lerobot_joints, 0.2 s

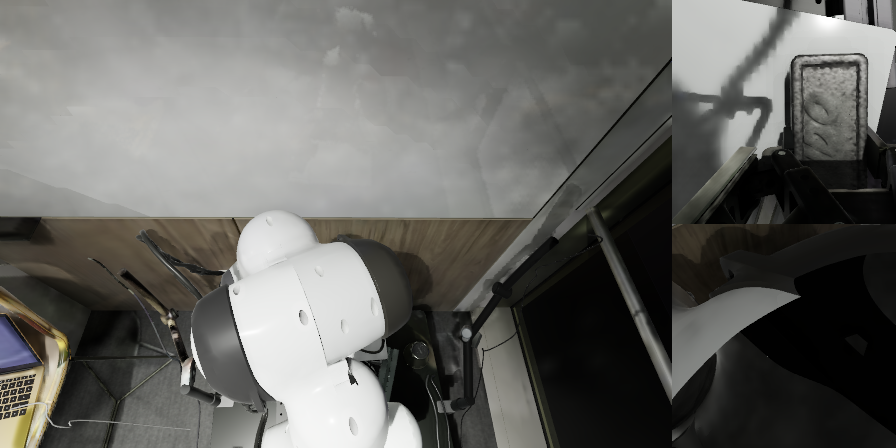R joints 8 8 13 -156 0 145 7, 283 126 71, -31 -7 -95, -24 97 1, 51. Camera -2 6 1054, 54 -1 -84, -2 -100 0
{"j1.pos": 8.5, "j2.pos": 8.1, "j3.pos": 12.8, "j4.pos": -156.5, "j5.pos": -0.1, "j6.pos": 145.3, "j7.pos": 7.1, "grip.pos": 58}

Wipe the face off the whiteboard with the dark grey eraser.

{"j1.pos": 8.5, "j2.pos": 7.5, "j3.pos": 12.8, "j4.pos": -156.8, "j5.pos": 0.1, "j6.pos": 145.1, "j7.pos": 6.9, "grip.pos": 12}
